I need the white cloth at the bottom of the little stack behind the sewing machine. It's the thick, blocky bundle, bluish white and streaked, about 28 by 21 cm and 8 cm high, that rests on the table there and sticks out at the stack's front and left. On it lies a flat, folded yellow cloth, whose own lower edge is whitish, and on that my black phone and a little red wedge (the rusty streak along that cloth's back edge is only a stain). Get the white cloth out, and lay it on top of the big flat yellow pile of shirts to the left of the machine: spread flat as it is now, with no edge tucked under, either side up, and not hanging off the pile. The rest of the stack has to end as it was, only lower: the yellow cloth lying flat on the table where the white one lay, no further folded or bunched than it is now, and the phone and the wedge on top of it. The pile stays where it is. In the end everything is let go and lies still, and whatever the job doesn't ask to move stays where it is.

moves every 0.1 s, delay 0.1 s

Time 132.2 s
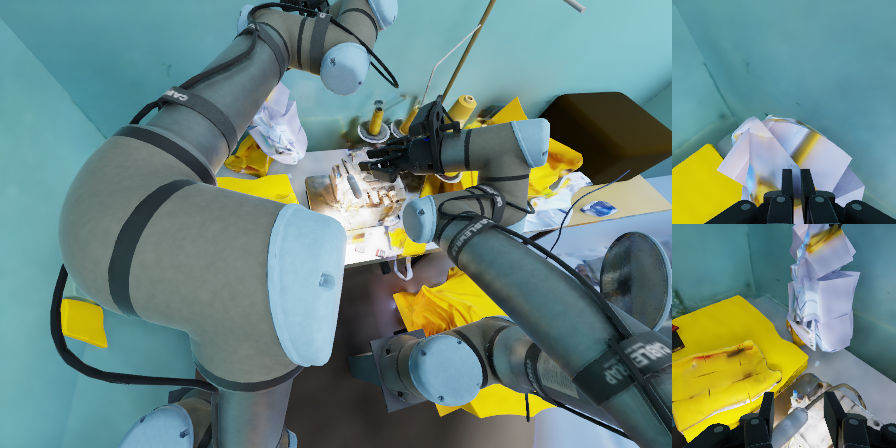C560 R527606356427556539547499588042 L467590410429560536555515582009

L490493488
L490493487
L491494489
L491495489
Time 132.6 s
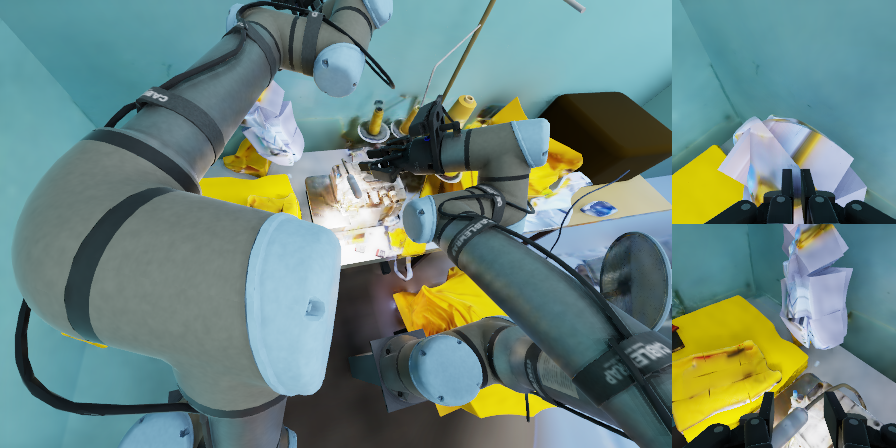C560 R527606356427556539547499588042 L464588406429560536555515582009

L490495490
L488495488
L488495488
L490496489
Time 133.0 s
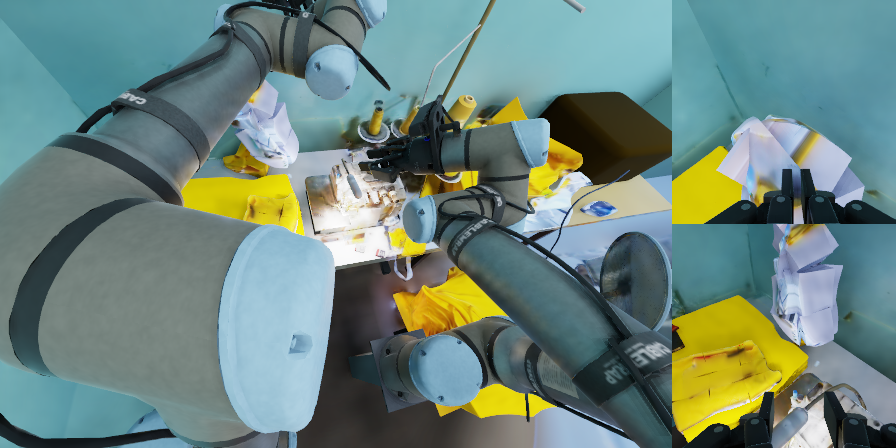C560 R527606356427556539547499588042 L460587402429560536555515582009

L490496490
L489497489
L487498489
L487498489
